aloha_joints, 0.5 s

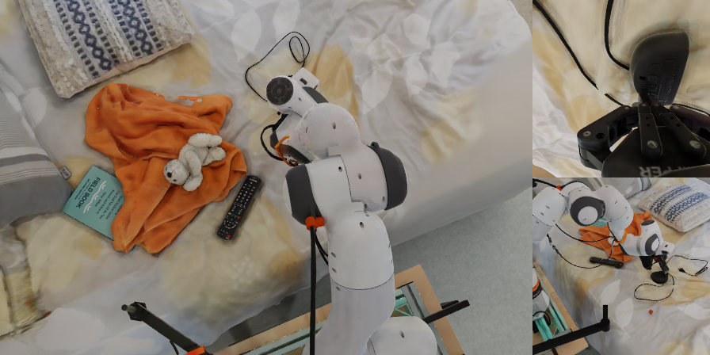R joints -9 48 -5 -100 -42 161 46, 687 -177 38, 22 -32 -92, 38 90 -22, 0. Camera 96 172 1396, 29 -12 -95, -37 -93 0
[-0.159, 0.839, -0.091, -1.748, -0.727, 2.814, 0.803, 0.00]

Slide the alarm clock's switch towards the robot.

[-0.164, 0.794, -0.099, -1.813, -0.742, 2.840, 0.809, 0.00]
